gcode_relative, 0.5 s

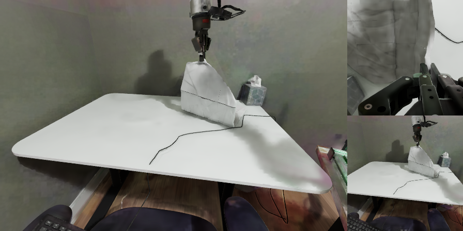R 621 -233 328, -13 0 -99, 13 99 -2, 9. Camera 351 456 390, 47 -77 -43, -85 -52 1

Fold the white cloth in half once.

G91 G1 X-5.5 Y-55.9 Z10.4 A-1.2 B0.4 C1.5 S0.0
